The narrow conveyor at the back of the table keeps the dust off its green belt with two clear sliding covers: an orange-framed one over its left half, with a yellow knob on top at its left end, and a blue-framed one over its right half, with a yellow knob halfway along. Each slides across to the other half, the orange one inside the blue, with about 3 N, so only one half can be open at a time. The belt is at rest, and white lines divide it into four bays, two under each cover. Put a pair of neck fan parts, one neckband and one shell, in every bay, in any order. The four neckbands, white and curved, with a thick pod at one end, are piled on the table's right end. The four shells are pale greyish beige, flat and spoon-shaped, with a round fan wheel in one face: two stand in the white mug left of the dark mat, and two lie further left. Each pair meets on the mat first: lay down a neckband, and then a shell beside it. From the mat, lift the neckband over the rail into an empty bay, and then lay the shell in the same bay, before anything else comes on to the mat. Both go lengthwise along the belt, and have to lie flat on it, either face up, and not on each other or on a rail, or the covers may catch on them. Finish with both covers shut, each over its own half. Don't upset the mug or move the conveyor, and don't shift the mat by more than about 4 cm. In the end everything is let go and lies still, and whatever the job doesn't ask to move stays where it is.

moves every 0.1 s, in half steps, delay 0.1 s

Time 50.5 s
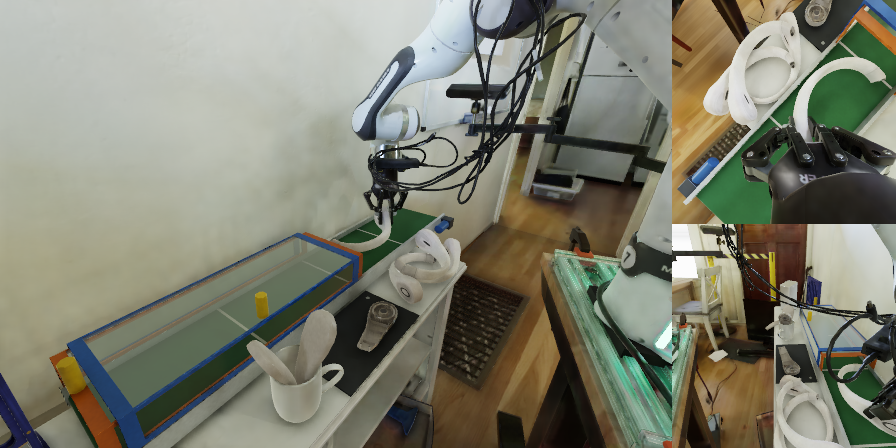C525 R535603470503594465400501494029e576472406

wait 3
R496522501500500503490
R488544501499498506490
R484554502
R480560507502498506490
R479550499504496505490
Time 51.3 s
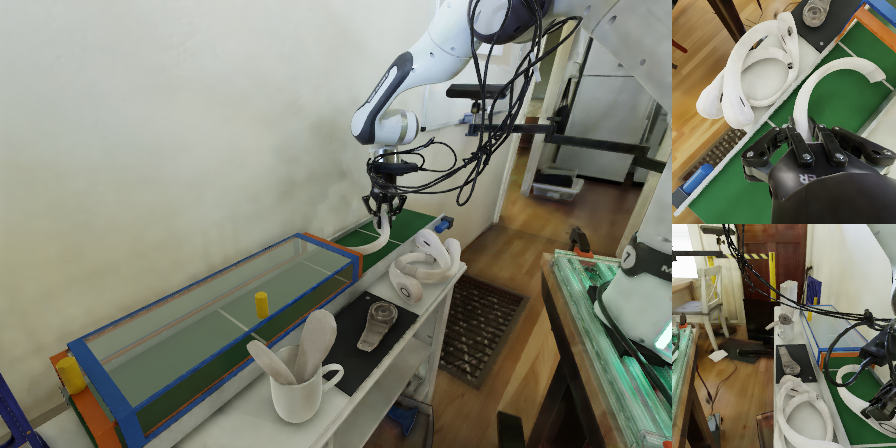C525 R534607469502593463400500494029e575474407

R477540490505496504490
R475524484505496504490
R474514482505498504490
R481508489507498502490
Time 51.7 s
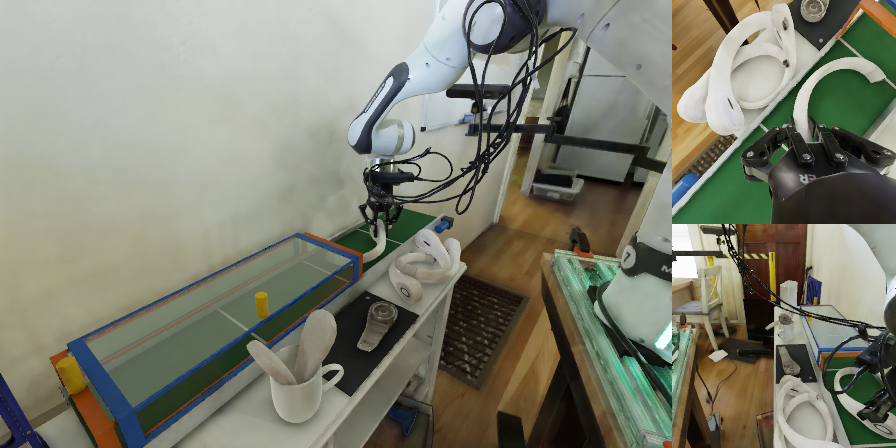C525 R530612466501593462400499494029e574477408

R491506494507498502490
R498506497507500500490
R502506499506500501490
R502506499506500501490
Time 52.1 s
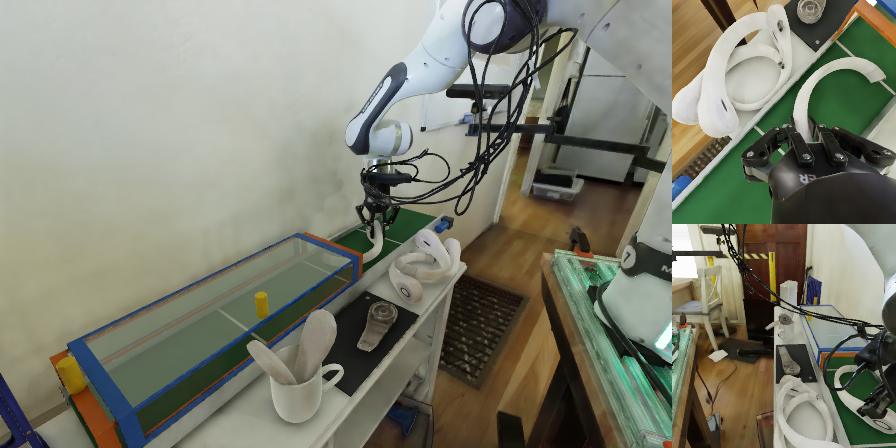C525 R529612465501593462400498493029e573477407

R502506499506500501490
R503504498506500501525
R503500498504498499525
R503496498502498499525
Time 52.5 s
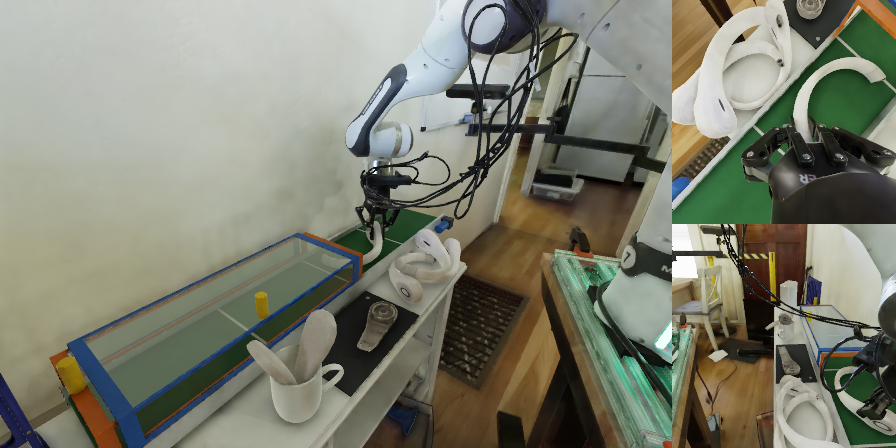C525 R529614465500593464400498494033e573477407

R504492499502498499516
R504494499500500500507
R504496499
hold
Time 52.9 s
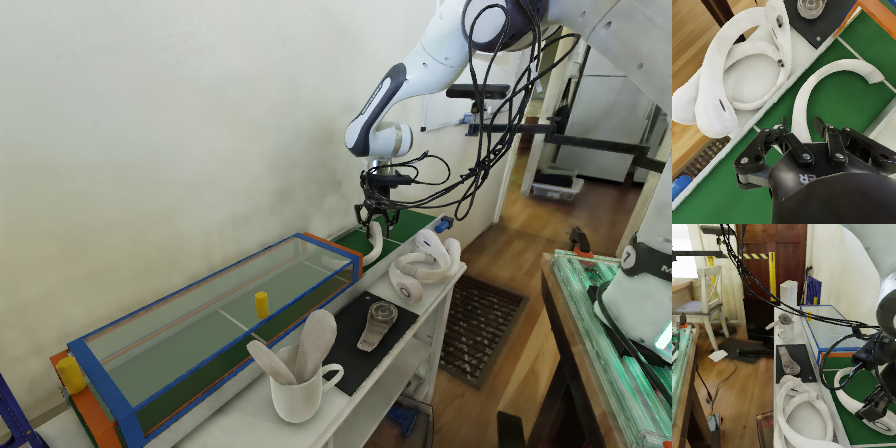C525 R529613465501594465400498493054e573476406

hold
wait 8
R500488500
R500472500
R500440500
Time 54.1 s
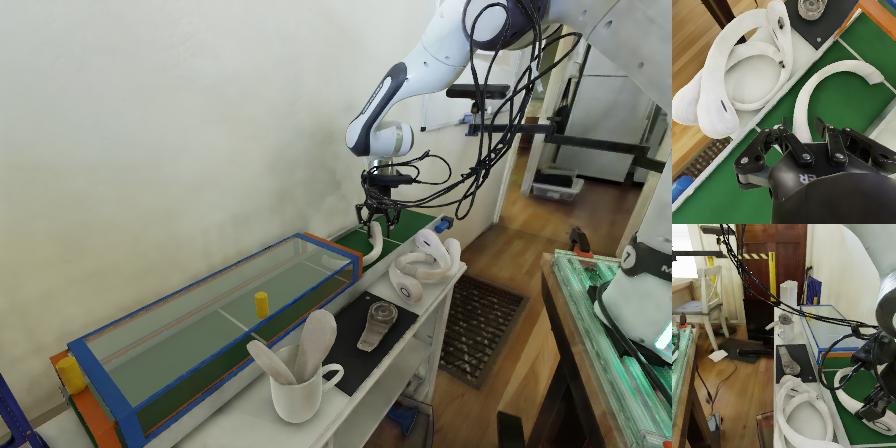C525 R529613465501594465400498493054e573475406

R503412498
R503396470502502496500
R501392442505506494500
R496410387510514490517
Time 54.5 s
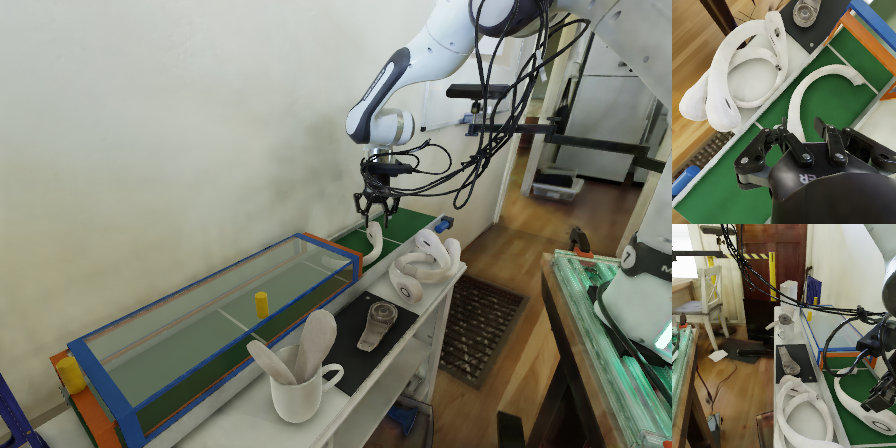C525 R527603466498594467400496494054e574469403

R492430345516522485517
R491456318522528483513
R497470306526532485500
R503480306529534485500
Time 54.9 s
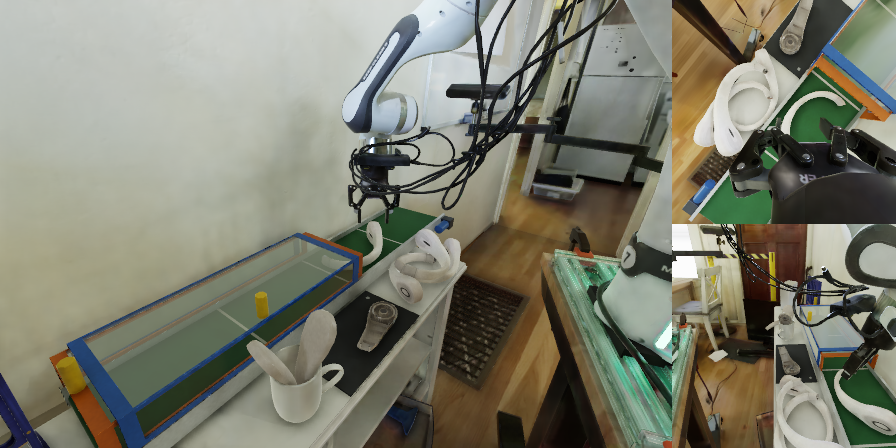C525 R521594443500597475400501505071e575453387

R506482314530536487500
R507482321530538490500
R503484326531538491500
R500492329531536494500
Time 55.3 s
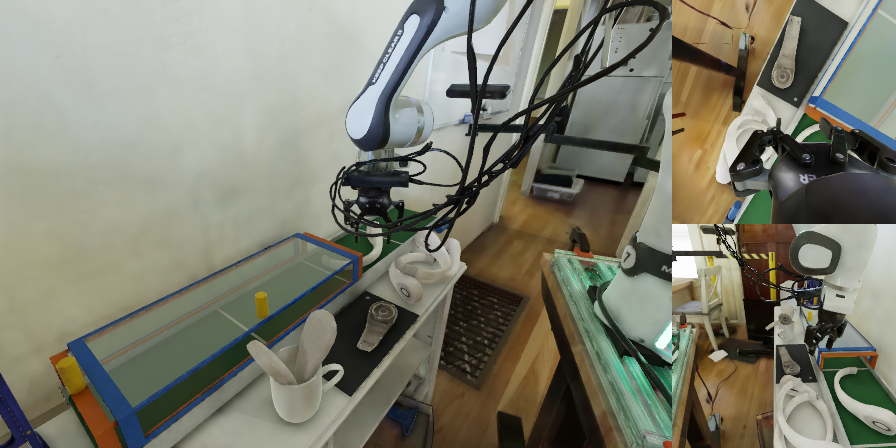C525 R519594418502599487402504520071e576444372

R495500332529534495500
R494522344526530498500
R493544356523528500500
R489570403517520502500
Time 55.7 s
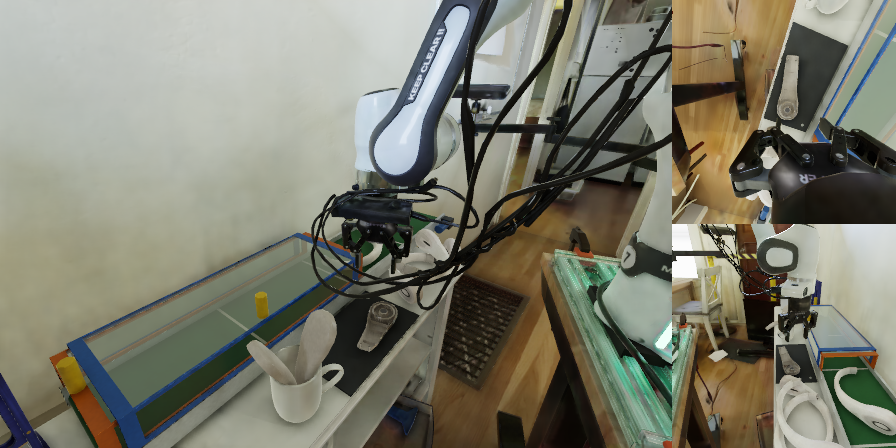C525 R517596391503600500407503535071e576440358

R483592448513514500500
R487590487509510498500
R494584505504508499500
R489558509503508500500
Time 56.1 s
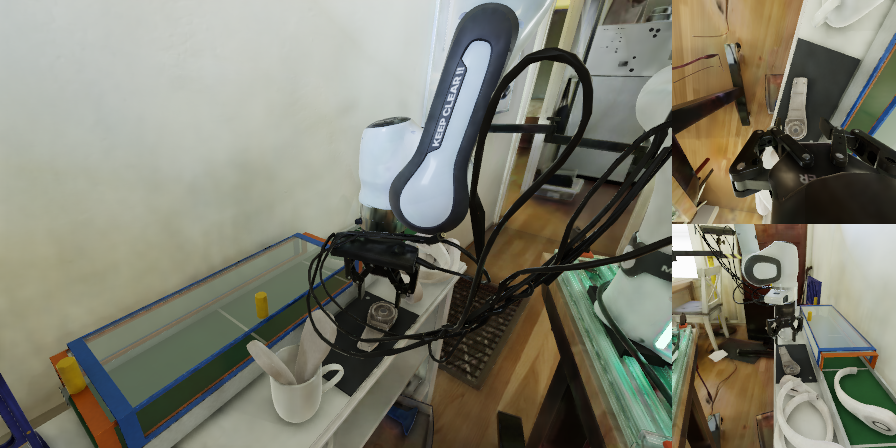C525 R518606379503600506409501540071e570445351

R482534506
R478516504
R476508501
R477506500
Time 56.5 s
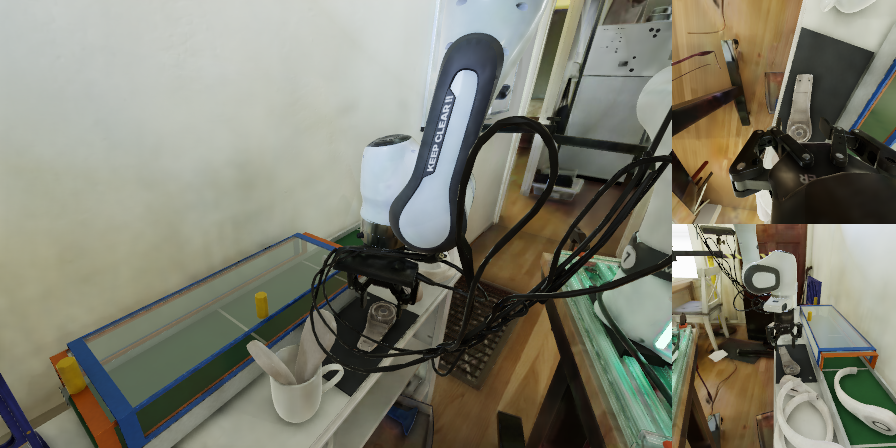C525 R519611380504600507409501542071e565449351

R480506500
R484506502
R490508503
R496506501
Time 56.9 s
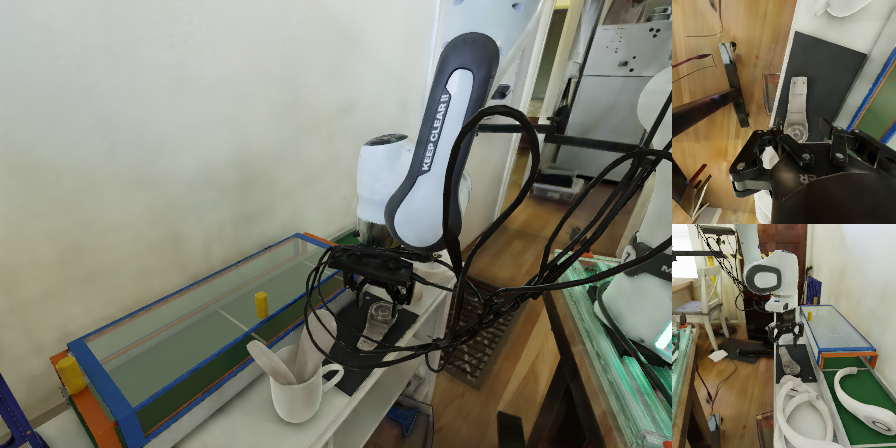C525 R517612380503600506410499543071e565449352

R499504498
hold
hold
hold
